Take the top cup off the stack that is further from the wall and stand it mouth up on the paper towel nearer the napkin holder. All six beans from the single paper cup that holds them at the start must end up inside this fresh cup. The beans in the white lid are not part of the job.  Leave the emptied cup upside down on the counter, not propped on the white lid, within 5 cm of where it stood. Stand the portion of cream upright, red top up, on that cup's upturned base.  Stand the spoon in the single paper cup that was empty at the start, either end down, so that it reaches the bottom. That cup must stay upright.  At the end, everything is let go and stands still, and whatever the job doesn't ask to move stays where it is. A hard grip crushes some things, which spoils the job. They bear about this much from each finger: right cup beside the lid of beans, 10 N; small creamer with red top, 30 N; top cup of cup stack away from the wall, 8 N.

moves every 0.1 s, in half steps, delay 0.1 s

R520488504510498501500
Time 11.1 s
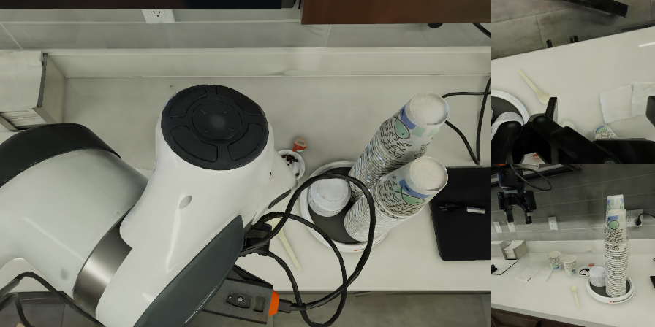C569 R487643274492600495402493519084e424563180

R540478507520498502500
R564462510531496501500
R576450512541494503500
R568448509539494503500
R568444509541494503500
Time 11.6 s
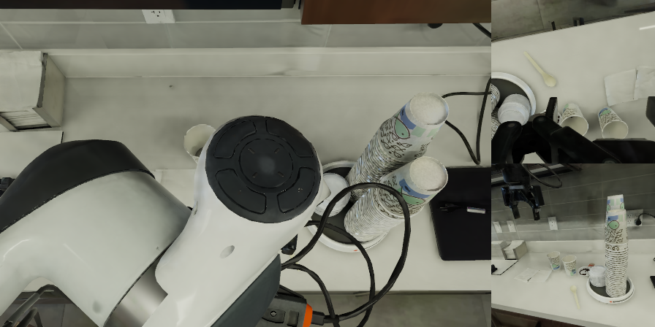C569 R496640276492599508402491517084e425563179

R571444514541492502500
R565448514537492502500
R568448516539492501500
R572446519541492502500
R567450519537492502500
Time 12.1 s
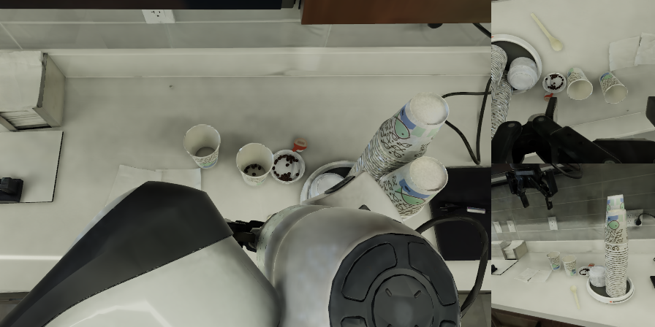C569 R509631277490595531402486511084e427564176

R571450521537492500500
R578448525539492501500
R572452525535492500500
R578450525537492500500
R582448526540492499500
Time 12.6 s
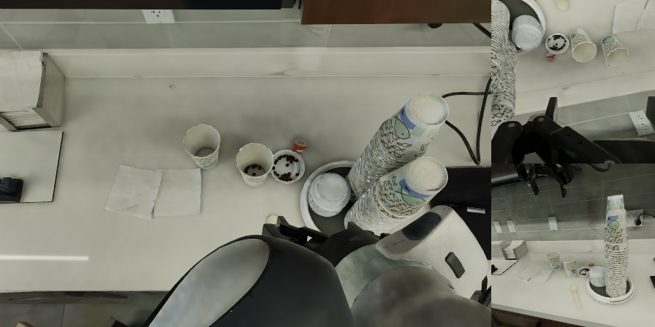C569 R521623278488585551402483505084e431564175

R578452525535492500500
R583452522536492498500
R585450523538492498500
R571456521534492499500
R577460520536490498500
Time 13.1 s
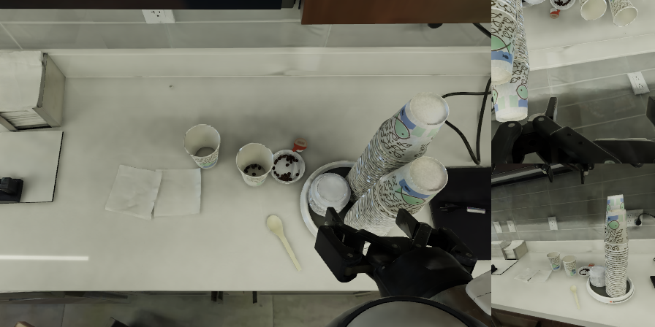C569 R536615281486568572402482497084e438564181

R583462522542490498500
R589476522547488497500
R594492521547490495500
R593520523546490492500
R591544524542490491500
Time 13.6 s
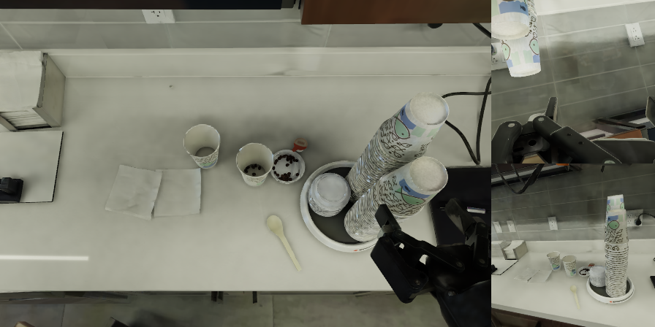C569 R548608282480540590403481487084e447565197

R583576522540490491500
R577596516540490493500
R557580512531492494500
R548574508532492497500
R542564506537492496500
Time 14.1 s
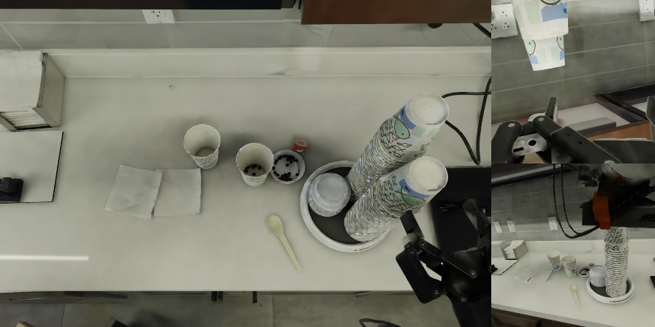C569 R560622285478515596403487480084e463576221

R536552504535492495500
R539562501537492496500
R537564500537492496500
R535560502537492496500
R527542501528492496500
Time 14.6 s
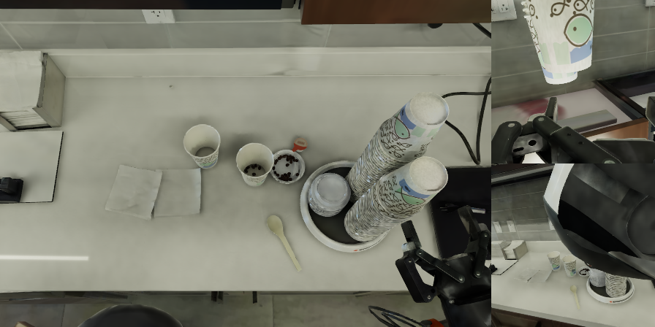C569 R565635286476495597404491475084e476588226

R525532501524492495500
R523520500523492494500
R521514500522494496500
R520514497520494495500
R516512496518496497500
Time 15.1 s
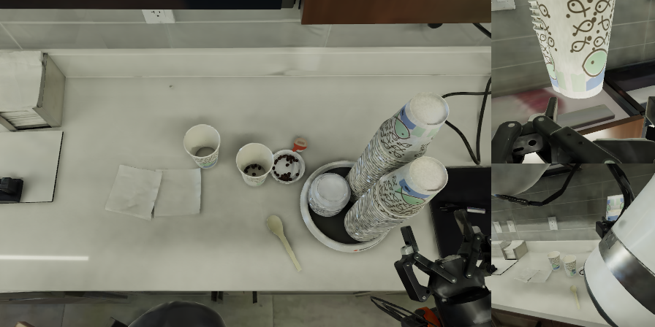C569 R569643287473482595404494472084e485598227

R514510496516496496500
R514508496516496496500
R514506496516496496500
R514506496516496496500
R510502495514496496500
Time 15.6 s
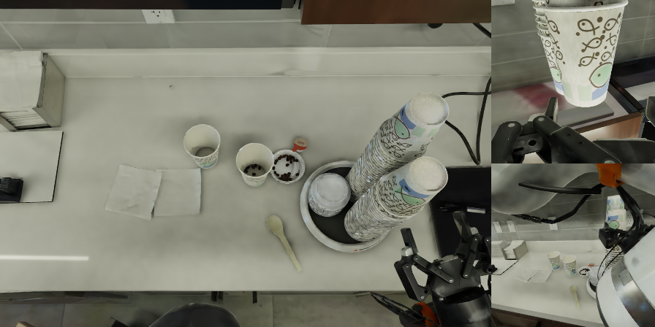C569 R570647288473477593404496471084e489603227

R508498494512496495500
R506492493510496495500
R506488493507498496500
R506488493507498496500
R506488493507498496500
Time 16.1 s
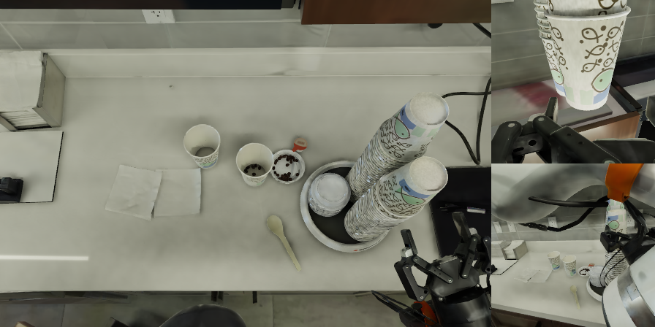C569 R571649288472475592405497470084e491606226

R506492495507498498500
R503496497
hold
hold
hold
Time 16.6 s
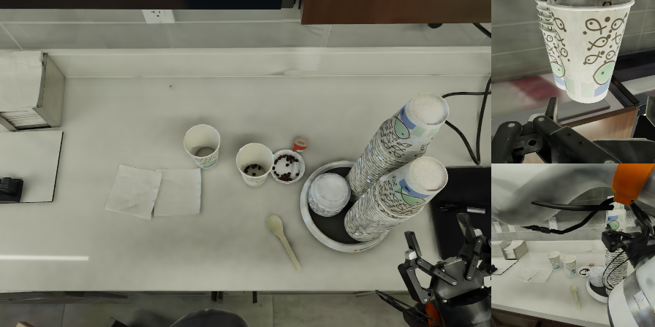C569 R572647287471472591405499469084e492607225

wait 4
R500498515
R498496529
R495496553
R492496572
R490498578
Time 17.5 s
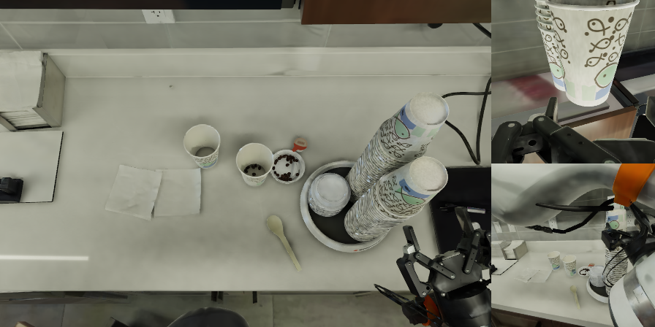C569 R571647289469471591405500468084e492607226

R488498576
R489498559
R494496544496506501500
R497496530496506501500
R499494525496506501500
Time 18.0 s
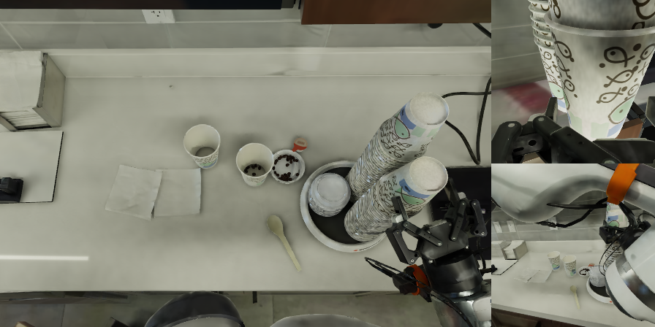C569 R568647301468471590406500467084e490608230

R498494520498506501500
R499494518498506501500
R499498516498506501488
R501500513496506501488
R501506511496506499490
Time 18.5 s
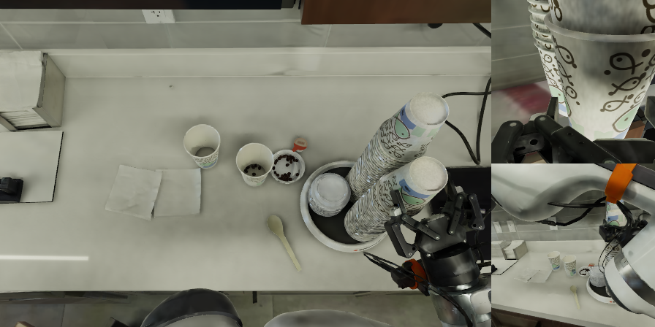C569 R568647303468471590406500467078e490607231

R502512509496506499500
R500518508496506501500
R500522508496506501500
R500528508
R498526506
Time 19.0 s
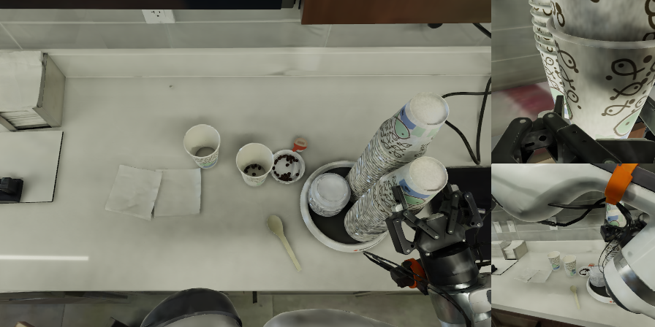C569 R568648304469471590405500467072e490608231

R498526506
R500526506
R501520504
R501516504
R501512504
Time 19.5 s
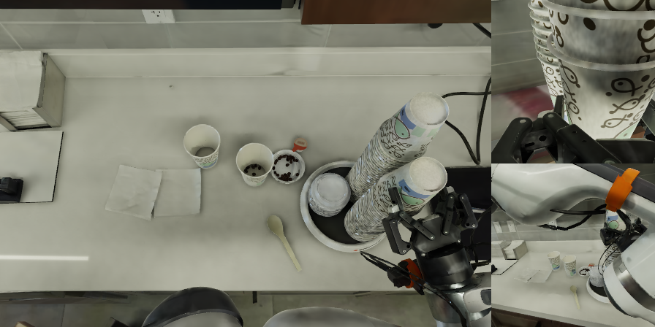C569 R568651304469471591405500468072e490609231

R501512504
R501512504
R499510502
R499508502
R499506502
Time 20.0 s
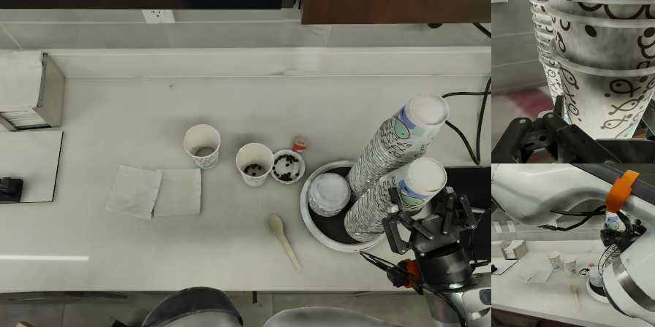C569 R568652304470472591405500469072e490609231

R497504503
R497504503
R497504503
R498504501
R498504501
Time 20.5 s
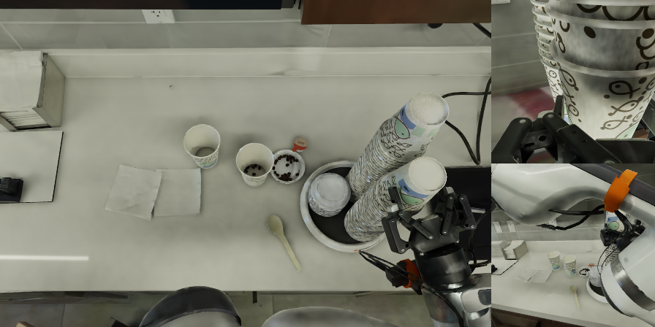C569 R568652305471472592405499470073e489608231

R498504499
R498504499
R498504499
R498504499
R498490499
R498476499
R498440499
R498404499
R497366497
R497338495
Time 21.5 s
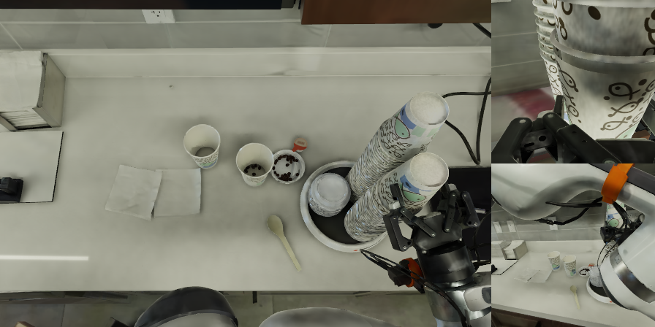C569 R568648305471473592405500470073e488605231

R495332494
R494340492
R494386492
R493428490503498505500
R495462490503496505500
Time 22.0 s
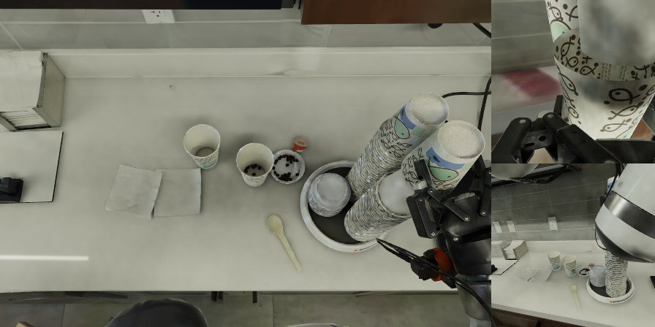C569 R569626306471474592404502470073e482594227

R496478493502496507500
R496480493503496505500
R498478493503496505500
R497476495
R497476495
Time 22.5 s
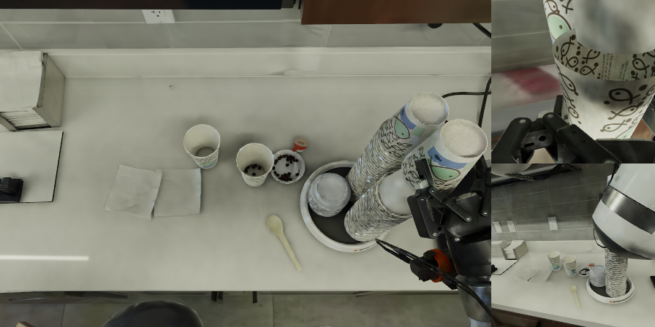C569 R568624305472474592404500471073e481593227

R497480495
R501486496
R503494497
R505498497
R504500499
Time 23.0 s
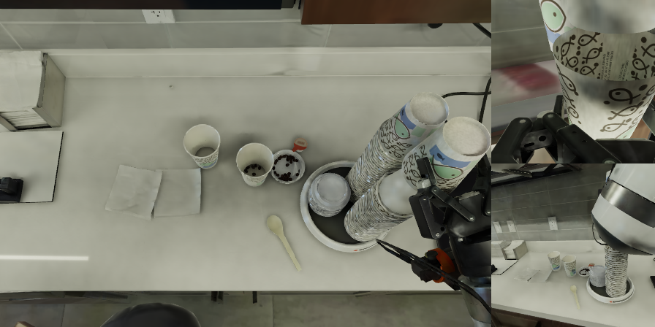C569 R567621305470473592405499469073e481592226

R504502499
R504502499
R502504501
R502504501
R502504501
R502504501
R502504501
hold
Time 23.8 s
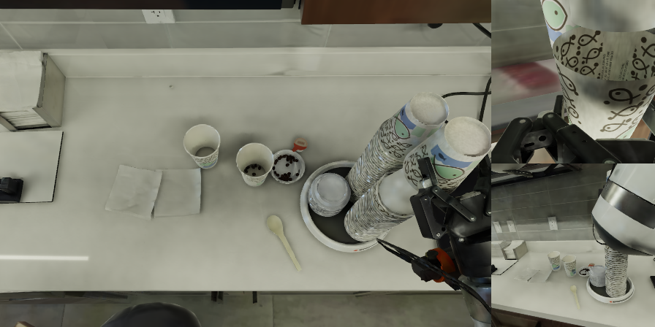C569 R568621305471472591405499469073e481592226

hold
hold
hold
hold
hold
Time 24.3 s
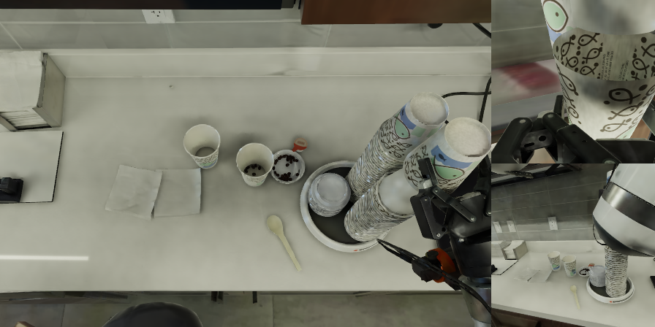C569 R568621305471472591405499469073e481593226

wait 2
R484496475496496505500
R467490449493494510500
R468492451493494510500
R450486444489494518500
R431476445485490525500
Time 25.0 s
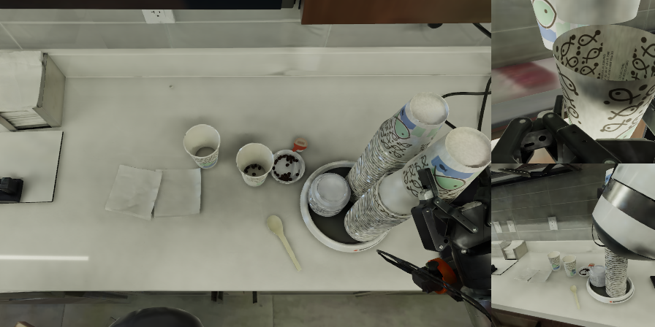C569 R567620300469472591406496466073e481591225

R420470446482490526500
R407458461478488531500
R397452476477486537500
R407460490480490532500
R401472503477490535500
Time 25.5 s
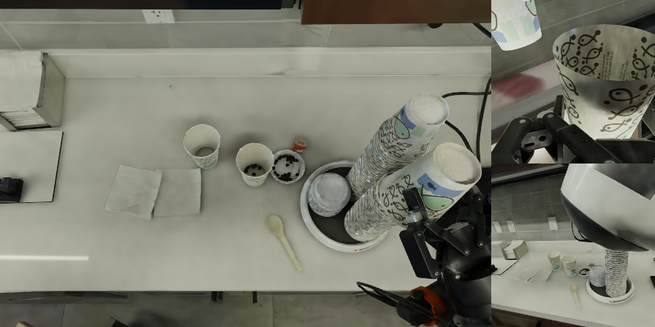C569 R558616293465476591411478460073e476584220

R400486508472490538500
R392504513467488542500
R390516514466488544500
R390532514464490546500
R392544514464492546500
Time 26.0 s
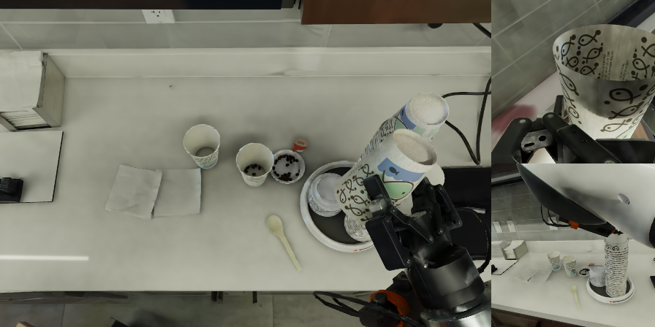C569 R541613295460482590425450456073e465575216

R415538507472496533500
R417542507474496532500
R414550509472494533500
R425546507475496528500
R420552510473494528500
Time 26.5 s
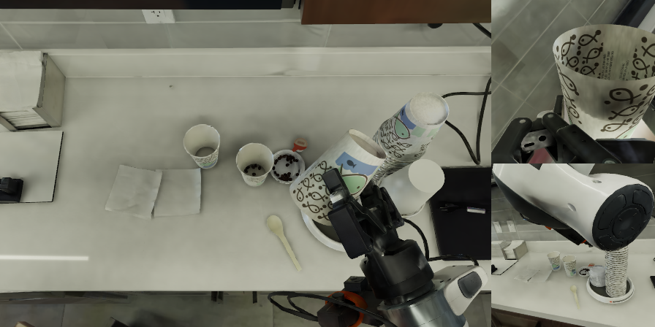C569 R529620298458488590442428463073e458571213

R415558513470492531500
R422550509474494526500
R418554512471494529500
R414558510470492531500
R421550506474494526500
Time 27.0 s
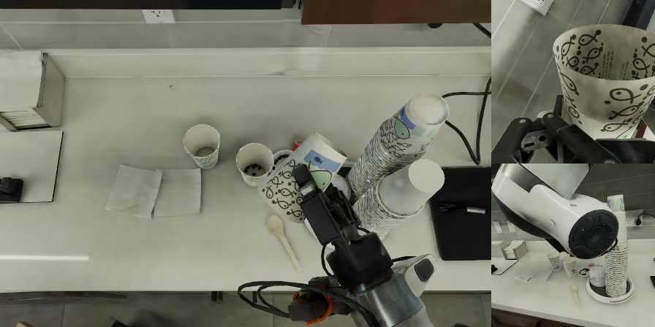C569 R519629301456493589458414472073e455569212

R419554508471492527500
R414560509468492530500
R421552506472492525500
R417554507471492527500
R412558508470490531500
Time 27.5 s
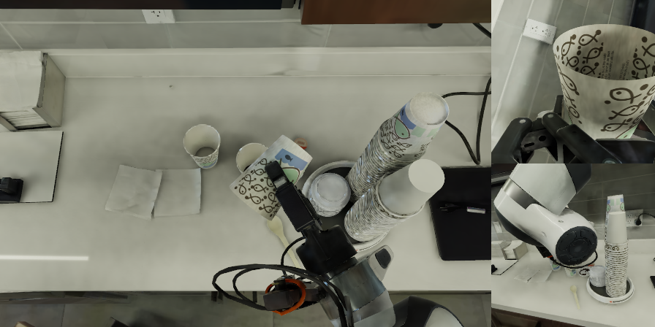C569 R509639304452497588476404484073e453569213

R422550504474492526500
R417556505471492527500
R415562507468490530500
R424556503472490525500
R419562506469490527500
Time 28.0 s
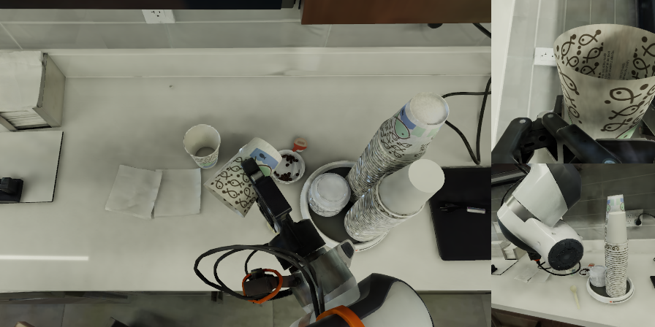C569 R498647308448499585496400497073e452569214

R417568507466488530500
R426562504470490525500
R421568506469490527500
R419572506467492528500
R428564504468494524500
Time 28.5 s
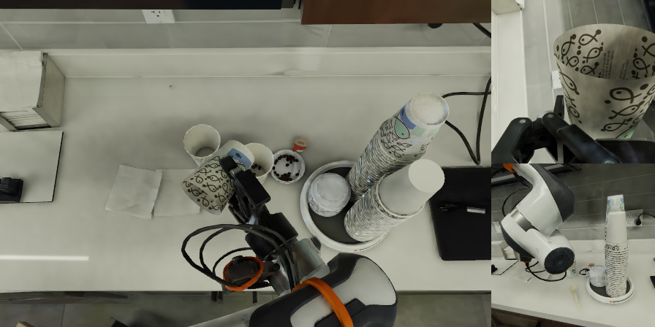C569 R487656311443502582514402512073e452570218

R425566507466496524500
R422568509464498525500
R429558509467500522500
R424562509466500524500
R422566511464502525500
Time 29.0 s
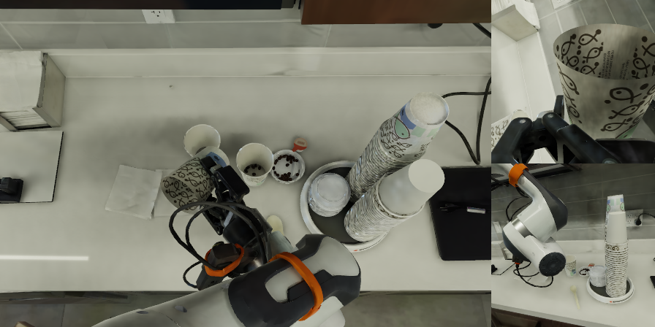C569 R476667313439508579528409531073e451571221

R431560507467502522500
R427564508464502523500
R422566509462502524500
R431560507467502522500
R425564507465502521500
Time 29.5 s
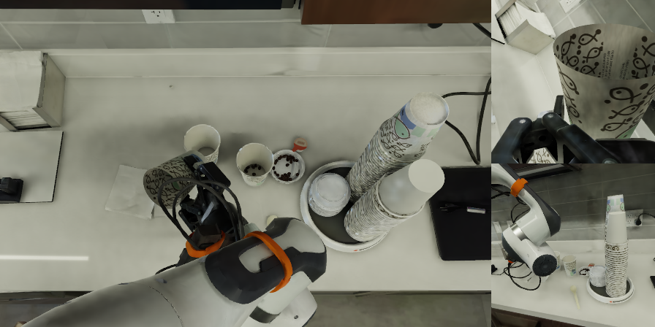C569 R465677317438514577541422547073e450572225

R423568507462502524500
R430562503467502522500
R428564504465500521500
R426570504462502522500
R433562501465502519500
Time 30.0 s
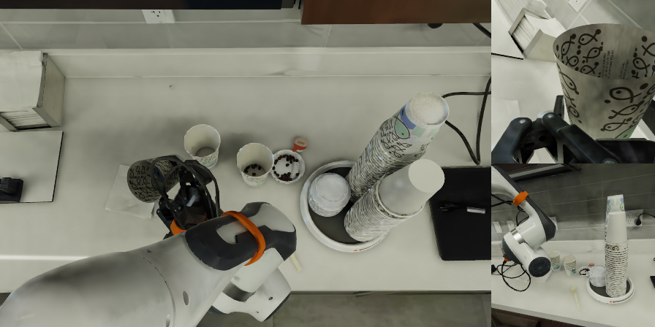C569 R456686320435518574551437559073e449573229

R428566504463500520500
R424570503462500524500
R435562502465500521500
R432568505463500520500
R431572507460500522500
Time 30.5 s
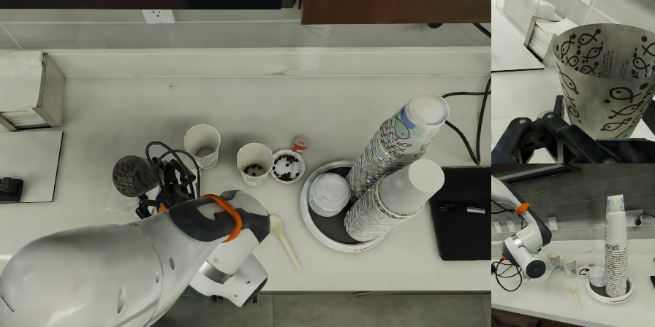C569 R444696323432521571559458569073e448577236

R440564507465500519500
R435568508463498519500
R433572508461498520500
R438566505466500517500
R447572503471500514500
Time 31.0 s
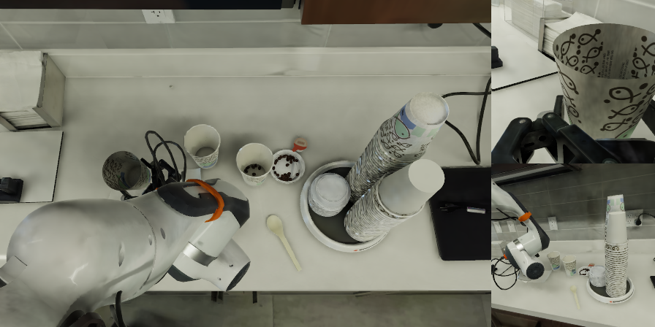C569 R434705326429524566563482575073e447581243

R457574498474500509500
R468572495477498506500
R475562493482498505500
R481554493487498502500
R486546492490500499500
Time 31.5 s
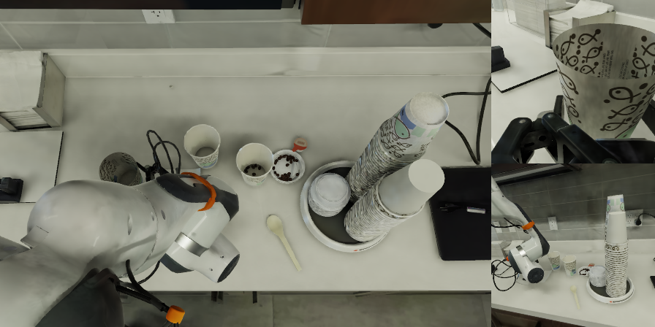C569 R426717328426525563564498577073e447589251

R488538490492500498500
R489534488492498498500
R489530487495498496500
R489528487495498496500
R489528487
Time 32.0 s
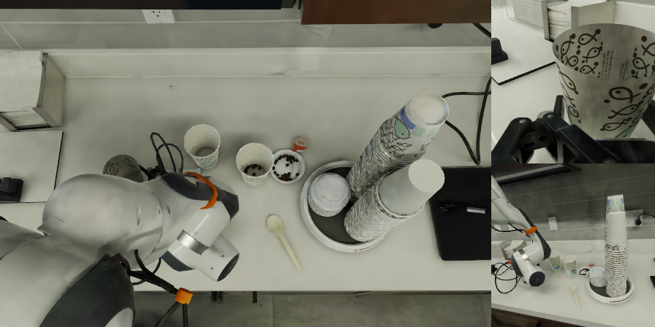C569 R426722329426526563565500576073e448593255

R487526486
R487520486
R487514486
R490510485
R490508485
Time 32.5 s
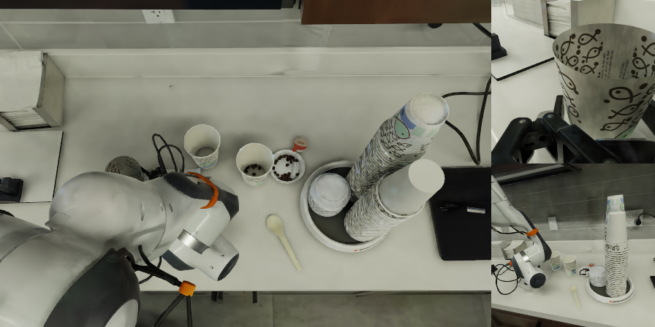C569 R426725329426526562565501576073e448595256

R490506485
R492506485
R493504488
R496500493
R499498496
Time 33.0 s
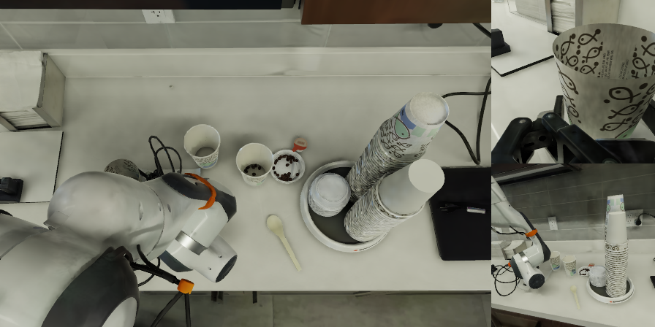C569 R425726327426527561564501577073e448595256

R502496499
R502494499
R502494499
R502494499
R502496501
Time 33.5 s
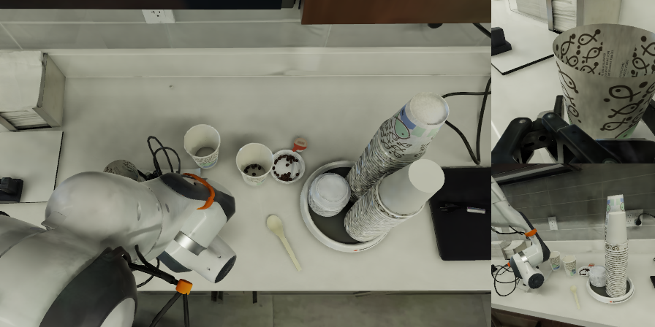C569 R424726327426528561564501577073e447594256

hold
hold
hold
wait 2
R499500502500500500512
R499500502500500500512
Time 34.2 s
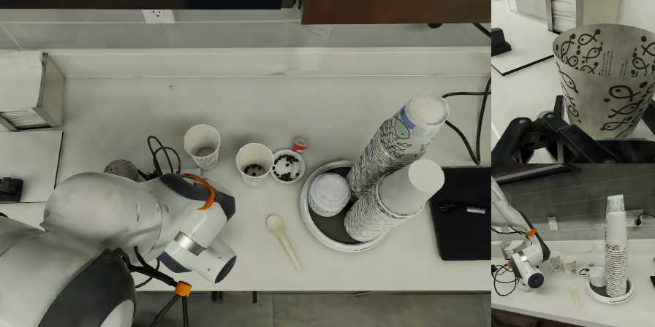C569 R425726327426528561564500577073e447594256

R500500500500500500510
hold
hold
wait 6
R516496488
R533494474
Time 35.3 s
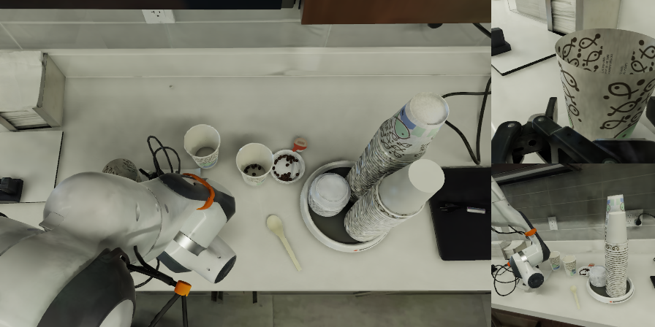C569 R425726327426528562564500577084e447594256

R554490457
R566484444501500502500
R562480445
R572482458503510505500
R579486471503518503500
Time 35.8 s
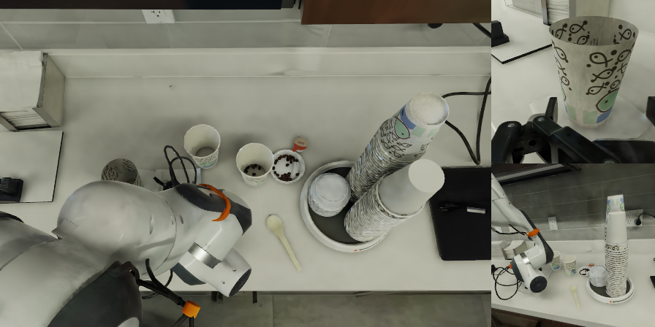C569 R435726321429530564567501574084e450593254

R585490481505524504500
R591490489505530504500
R597492495505534504500
R596494499505536504500
R598494499506536502500
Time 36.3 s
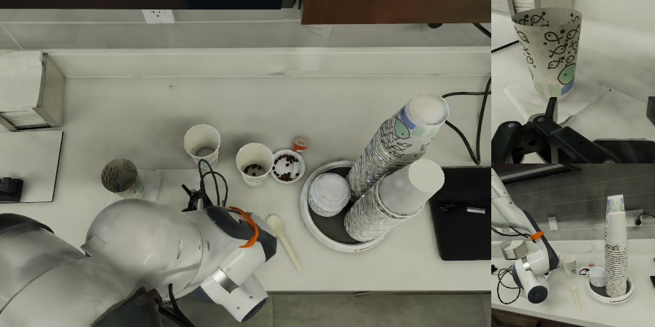C569 R451726318439530573577501563084e456593251

R598496499506536502500
R598498499506536502500
R600500500506536502500
R600502500506536502500
R600504500506536502500
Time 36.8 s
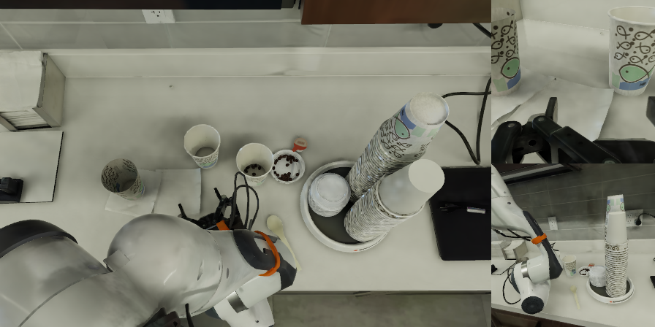C569 R471725319461529587591500541084e460593248

R601508498503536503500
R601512498503536503500
R594516498501534502500
R571518500501524502500
R560518501499520504500
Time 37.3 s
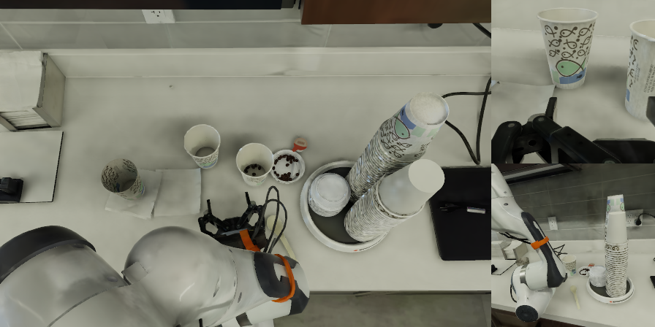C569 R489724319482527595598499519084e464593246

R555518503499518504500
R555518505499516504500
R550518506501514504500
R544518506501512504500
R538520507501512504500
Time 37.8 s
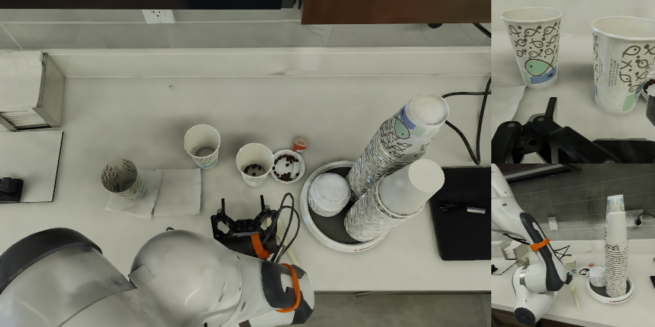C569 R497724318492527596600499509084e465593246

R531520507499510504500
R529520508499508504500
R529518508499508504500
R529518508501508504500
R523518507501506504500
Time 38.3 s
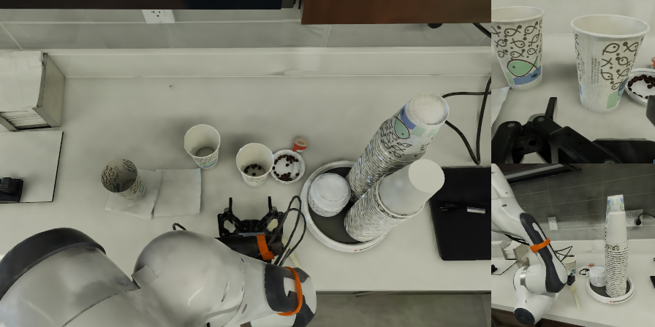C569 R502725318498527596600499503084e465594246

R517518505
R513518506
R510518507
R510516507
R510516507
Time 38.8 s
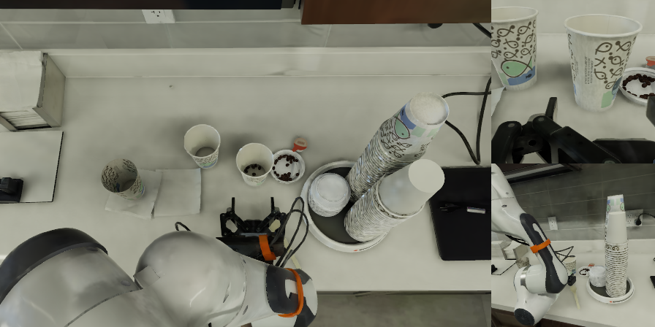C569 R504725318499526596600499501084e466594246

R509516505
R507512504
R501508502
hold
hold
